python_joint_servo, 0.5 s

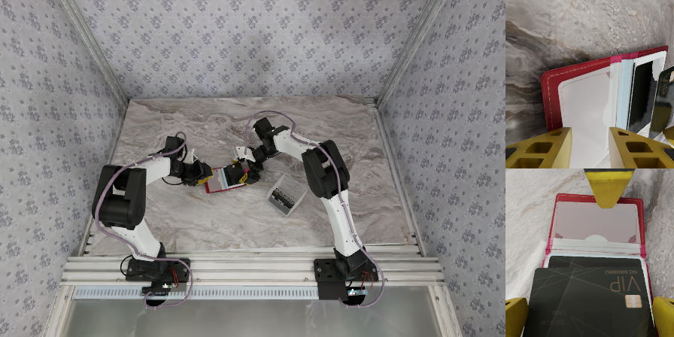R joints 30 134 99 -42 -51 -72, 350 52 41, -26 75 -61, 95 32 -1, 84. L joints -9 99 51 -21 35 -30, 328 166 32, 21 -60 -78, 21 -75 63, 23. Camera -167 -1 955, 50 0 -87, 0 -100 0
right.servo_j([0.526, 2.331, 1.735, -0.733, -0.886, -1.257])
right.gripper.move(0.084)
left.servo_j([-0.152, 1.731, 0.887, -0.369, 0.613, -0.528])
left.gripper.move(0.023)

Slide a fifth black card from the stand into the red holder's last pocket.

right.gripper.move(0.082)
left.servo_j([-0.150, 1.763, 0.846, -0.343, 0.613, -0.515])
left.gripper.move(0.022)
